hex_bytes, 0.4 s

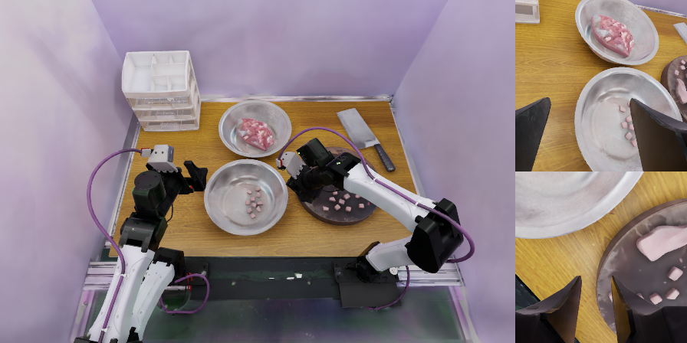R 149 834 395, -37 90 22, 49 -2 87, 31. L -195 717 417, 24 25 94, 94 -30 -16, 86. Camera 965, 0 87 50, 100 0 0

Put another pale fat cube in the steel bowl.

58F8CA8048D77EC647A2C800800800800800800000
